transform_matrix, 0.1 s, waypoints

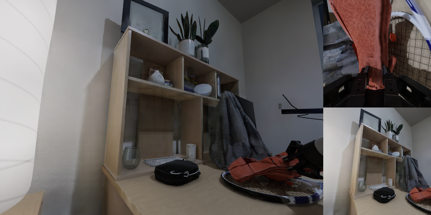R 501 -229 112, 51 -71 -49, -28 40 -87, 21. Camera 581 506 239, 60 -79 15, -80 -60 3
matrix: -0.814 -0.282 0.508 0.501 -0.581 0.401 -0.708 -0.229 -0.004 -0.871 -0.490 0.112; gripper: 0.021

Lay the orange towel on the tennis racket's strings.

matrix: -0.815 -0.287 0.504 0.493 -0.580 0.406 -0.706 -0.223 -0.002 -0.868 -0.497 0.088; gripper: 0.000
